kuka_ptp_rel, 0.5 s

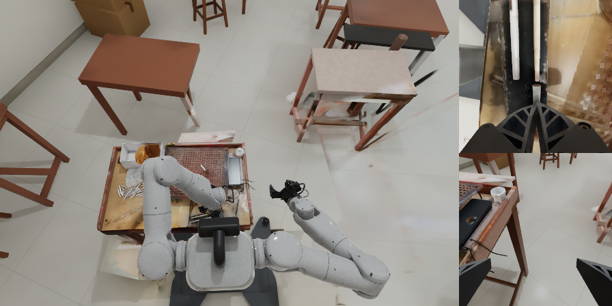R joints -7 21 -30 -132 73 8 -11, 356 -309 145, 78 22 -59, 26 -97 -2, 89. L joints 157 88 -126 -117 61 -30 -15, 253 30 35, 0 -1 -100, 98 21 0, 5. Camera -82 -21 1334, 47 -2 -88, -4 -100 1

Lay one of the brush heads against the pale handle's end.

L: PTP_REL {A1 -0.17, A2 -0.23, A3 0.31, A4 -0.33, A5 0.25, A6 -0.03, A7 0.06}
L: GRIP(0.0)
